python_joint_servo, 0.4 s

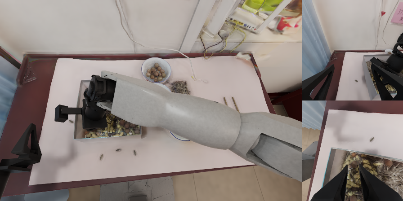R joints -45 -20 77 89 -7 -46 58, 417 168 88, -25 42 -87, 96 22 -17, 28. L joints -43 4 11 -135 9 11 6, 378 295 244, 99 1 -14, 1 -100 0, 89. Camera 298 3 603, 38 -11 -92, -6 -99 10
right.servo_j([-0.792, -0.351, 1.352, 1.559, -0.129, -0.803, 1.013])
right.gripper.move(0.028)
left.servo_j([-0.754, 0.062, 0.196, -2.356, 0.164, 0.184, 0.100])
left.gripper.move(0.089)

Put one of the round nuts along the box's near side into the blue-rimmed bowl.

right.servo_j([-0.784, -0.348, 1.353, 1.549, -0.124, -0.797, 1.002])
